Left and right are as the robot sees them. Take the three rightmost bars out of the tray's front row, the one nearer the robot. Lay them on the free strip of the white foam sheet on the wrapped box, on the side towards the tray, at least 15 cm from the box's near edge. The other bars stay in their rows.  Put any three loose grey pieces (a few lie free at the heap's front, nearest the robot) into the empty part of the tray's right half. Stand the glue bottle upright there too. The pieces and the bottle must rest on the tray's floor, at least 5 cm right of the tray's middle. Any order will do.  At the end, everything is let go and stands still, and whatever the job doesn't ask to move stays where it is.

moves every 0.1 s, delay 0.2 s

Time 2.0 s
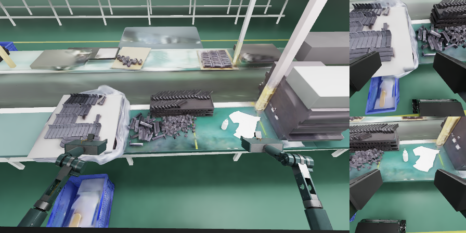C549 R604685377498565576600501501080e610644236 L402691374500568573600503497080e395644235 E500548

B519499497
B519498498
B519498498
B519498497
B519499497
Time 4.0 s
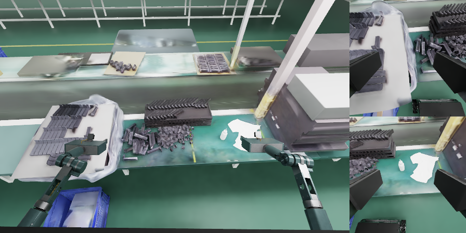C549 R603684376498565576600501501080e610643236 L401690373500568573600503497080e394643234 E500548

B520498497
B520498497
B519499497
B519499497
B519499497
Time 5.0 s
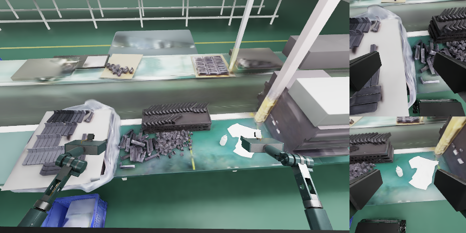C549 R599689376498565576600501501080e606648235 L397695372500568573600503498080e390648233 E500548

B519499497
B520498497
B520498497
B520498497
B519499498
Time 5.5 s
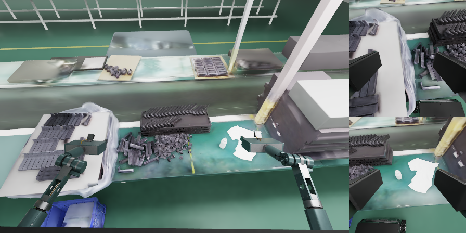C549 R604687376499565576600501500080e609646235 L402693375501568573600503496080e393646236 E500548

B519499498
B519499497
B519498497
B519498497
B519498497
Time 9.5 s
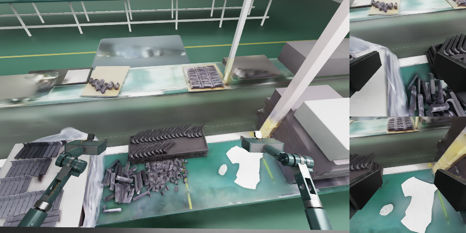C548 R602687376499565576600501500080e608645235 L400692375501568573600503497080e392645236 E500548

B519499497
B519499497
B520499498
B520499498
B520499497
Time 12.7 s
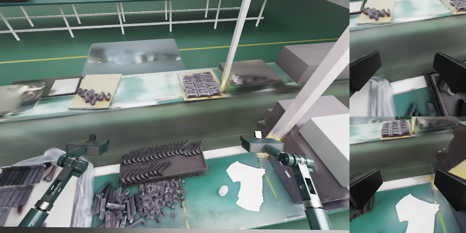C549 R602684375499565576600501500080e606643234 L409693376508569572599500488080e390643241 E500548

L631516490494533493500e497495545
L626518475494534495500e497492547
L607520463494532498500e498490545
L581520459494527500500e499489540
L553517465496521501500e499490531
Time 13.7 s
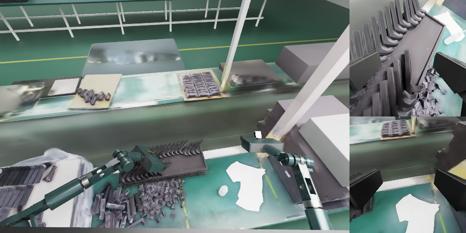C548 R602684375499565576600501499080e606643234 L488708355559576530562482423080e390637270 E500548

hold
L502502501500501500460
L504503501500501500460
L504503502500501500476
L504504501500501500490
L503503501
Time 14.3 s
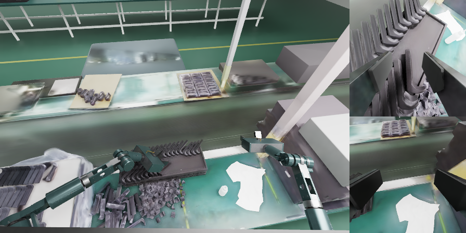C548 R602684375499565576600501499080e606643234 L488709355559576529561482423039e390637271 E500548

L503503501
L503503501500501500500
L503502501
L503502502
L503502501500501500500
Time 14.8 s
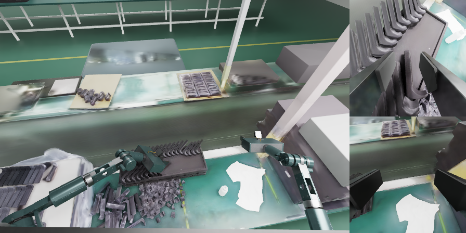C548 R602684375499565576600501499080e606643234 L490711356559576528560482422036e392637272 E500548

L503502501
L502503501
L503503501
L503502501500501500500
L503502501
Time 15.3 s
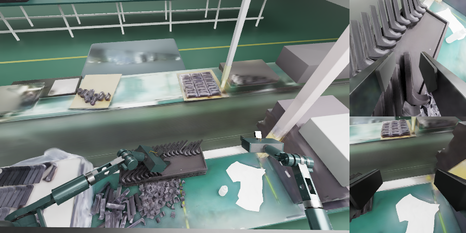C548 R602684375499565576600501499080e606643234 L491712357559576528559483421036e393636273 E500548

L501501501
hold
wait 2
L505504501
L508509503501501500500
L510509503
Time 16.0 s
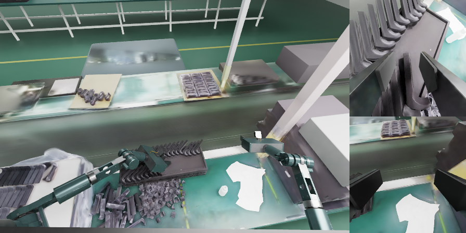C548 R602684375499565576600501499080e606643234 L492713357559576527559483421036e394636274 E500548

L508508503
L506505502
L505504502
L504504501
L503503501
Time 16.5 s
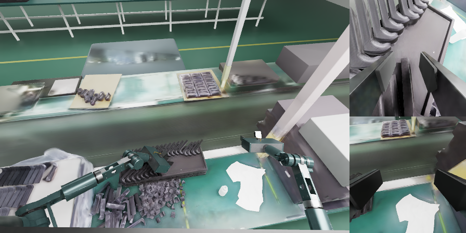C548 R602684375499565576600501499080e606643234 L496718358559576527558483420036e399635277 E500548

L502501501500500499492
L501500500500500499492
L500500500500500500485
L500500500500500500486
L500500500500500500495
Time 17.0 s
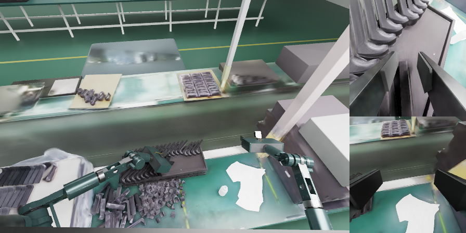C548 R602684375499565576600501499080e606643234 L497718358560575527558483420025e400635277 E500548

hold
hold
hold
L501499498
L503499496
L500503495
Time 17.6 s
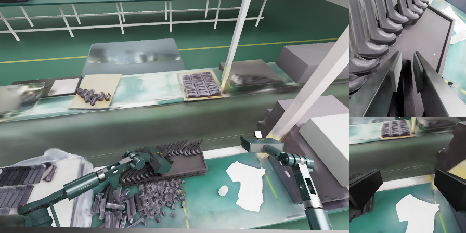C548 R602684375499565576600501499080e606643234 L497718359560575528558483420017e400635277 E500548

L496508494
L497505496500500500493
L499502499500500500493
L500500500500500500491
L500499500500501500495
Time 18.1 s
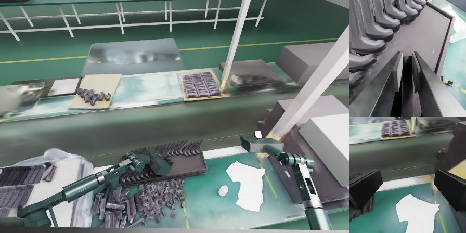C548 R602684375499565576600501499080e606643234 L497719357560575528558483420013e400636276 E500548

L500500500500500500492
L500500500500500500495
L501500500500500500495
L500494500500500500495
L500488499
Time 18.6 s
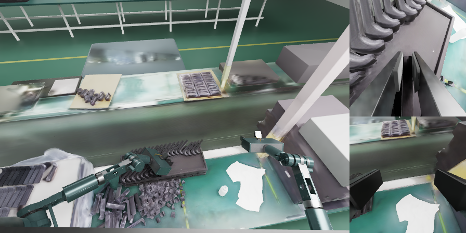C548 R602684375499565576600501499080e606643234 L497719357560575528558483420012e400636276 E500548

L500486500
L500486500
L500486500
L500489500
L500489500
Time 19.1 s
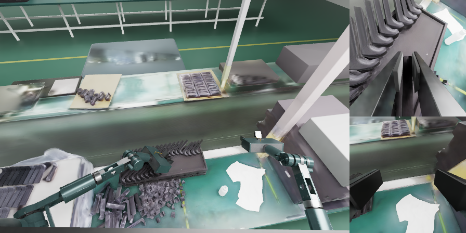C548 R602684375499565576600501499080e606643234 L497713356560575527557483420012e398636275 E500548

L500487500
L501486500
L501486501
L500486501
L500490500
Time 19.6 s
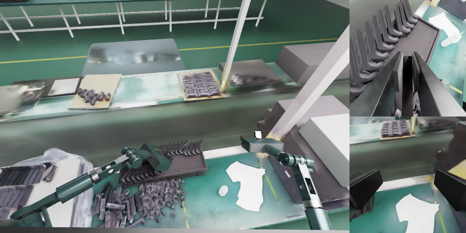C548 R602684375499565576600501499080e606643234 L497706356560575527557483420012e396636274 E500548

L500496500
hold
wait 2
L498499502e500500500
L492497509500497499490e500501497
L483495517500493498490e500503493
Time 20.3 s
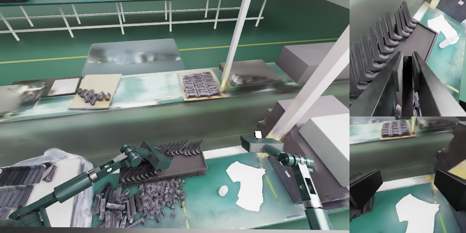C548 R602684375499565576600501499080e606643234 L497703357560575527557483420012e395636274 E500548

L474493524501490497490e500504490
L463492530501488497490e500505487
L452493532501486497490e501505485
L439495534501483497490e501506481
L427499531500481498490e502506479
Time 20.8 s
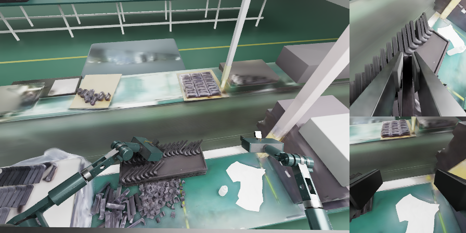C548 R602684375499565576600501499080e606643234 L480700371557572540571481432012e395638268 E500548

L418501526500480499490e502506478
L408504518500479500490e502506476
L398507509500478500490e503505473
L392510498500478501490e504505473
L392512487499479503490e504503474
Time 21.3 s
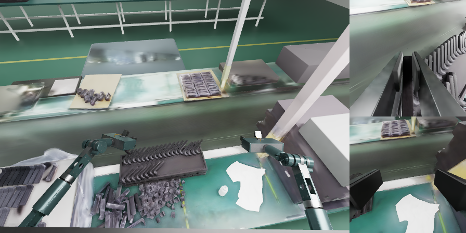C549 R602684375499565576600501499080e606643234 L434700384540570559591480463012e396641256 E500548

L392513477498479504490e505503475
L397513468497480504490e505502476
L405511461497481505490e505501478
L417509459497483505490e506500480
L429508459497486504490e505500483
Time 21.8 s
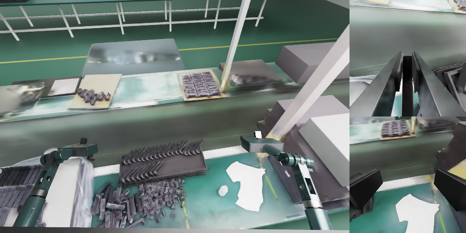C549 R602684375499565576600501499080e606643234 L378706373509574567599487501012e398643244 E500548

L445505464498489504490e504500486
L461503472499492503490e503500490
L478502483499496501490e502500495
L492501494e500500499
L498500499
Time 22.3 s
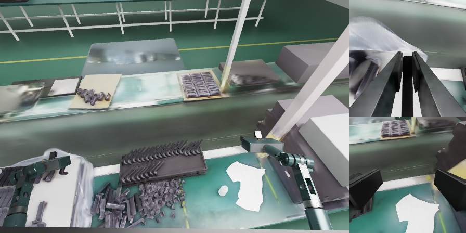C549 R602684375499565576600501499080e606643234 L352709357493576564598493519012e400643237 E500548

hold
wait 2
L500506500
L500512500
L500514499
L500514499
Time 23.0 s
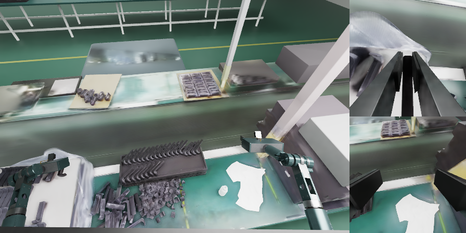C549 R602684375499565576600501499080e606643234 L351712356493576564598492520012e399643237 E500548

L500511500
L500512500
L500513500
L500514500e492500499
L500514500e491500499
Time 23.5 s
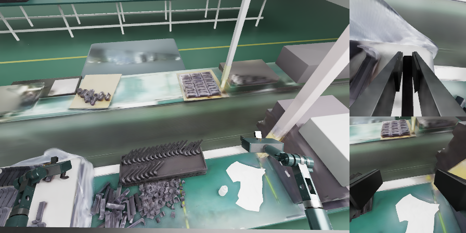C549 R602684375499565576600501499080e606643234 L351719356493577564598492520012e398643237 E500548

L500511499
L500506500500500500523
L500501500500500500523
L500500500500500500510
hold
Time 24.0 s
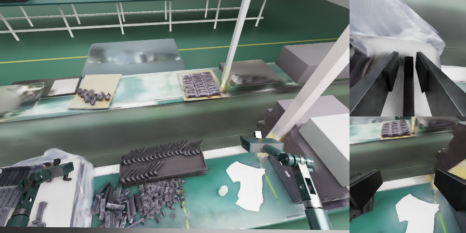C549 R602684375499565576600501499080e606643234 L351723356493576564598492520030e396643237 E500548

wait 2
L500494499
L500488500
L500485500
L500486500
L500489500
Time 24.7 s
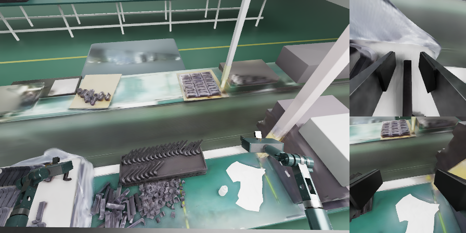C549 R602684375499565576600501499080e606643234 L351718357493576564598493519034e396643237 E500548

L500488500
L499487500
L499486500
L500486500
L500488500e496500495
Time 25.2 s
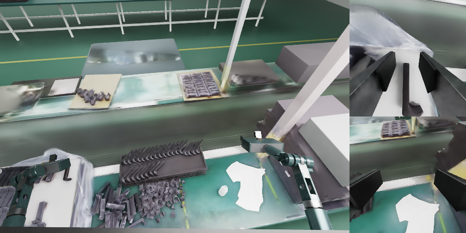C549 R602684375499565576600501499080e606643234 L351711357493576564598493519034e397643236 E500548

L500495500e495500496
hold
hold
hold
L504499503e501500502
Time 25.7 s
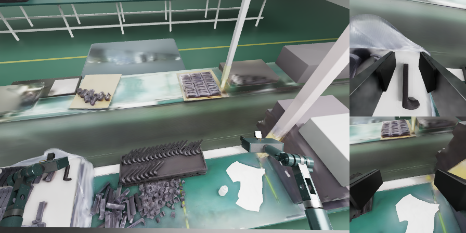C549 R602684375499565576600501499080e606643234 L351709356493576564598492520034e396643235 E500548

L517498512501503499500e499500504
L534496524501508498500e496500508
L551494532502511498500e493500512
L566492537503514497500e492500514
L580492536502517496500e491500517
L588490533502518497500e491499519
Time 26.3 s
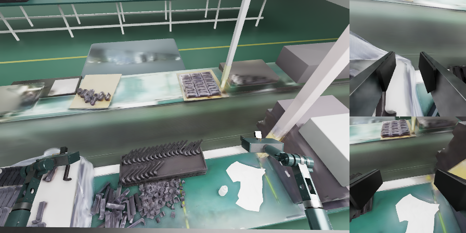C549 R602684375499565576600501499080e606643234 L372707368506575566599488504034e394643239 E500548

L597490527502519497500e491499521
L603491517501521497500e490498522
L603492506500522498500e490497523
L600495495500522499500e492497522
L596498484500521500500e493496521
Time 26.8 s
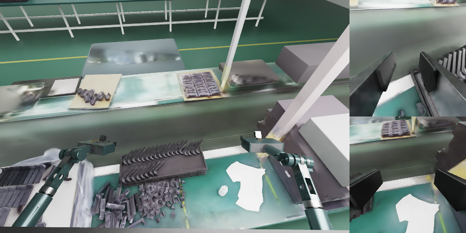C549 R602684375499565576600501499080e606643234 L419703379532572561594483471035e390642249 E500548

L587502475499520501500e493496520
L576505469498519501500e494496519
L564506466498517501500e495496517
L551507466498515502500e496496514
L539507470498512502500e498497511
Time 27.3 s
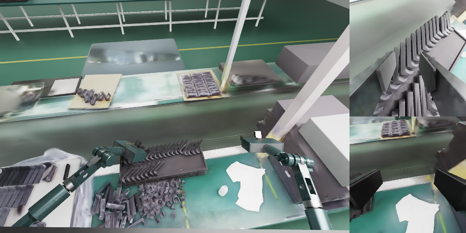C549 R602684375499565576600501500080e606643234 L469703364553574542576482437035e387640259 E500548

L527505477499508501500e498497508
L515503486500505501500e498498504
L505502495e500499502
hold
hold
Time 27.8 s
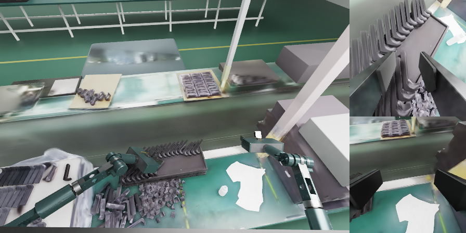C549 R602684375499565576600501500080e606643234 L481706354556575534567482428035e386639264 E500548

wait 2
L501502501
L502504502
L503505502
L503504502
L503503502
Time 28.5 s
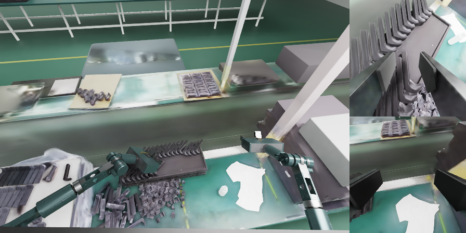C549 R602684375499565576600501500080e606643234 L481708355556576534567483428035e387639264 E500548

L503503502
L503503502
L502503502
L502503501
L502503501
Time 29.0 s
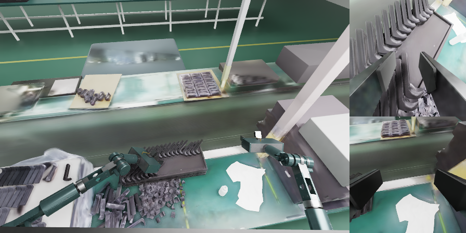C549 R602684375499565576600501500080e606643234 L482710356556576534567483428035e388639265 E500548

L502503501
L502502502
L502502502
L502503502
L502503501
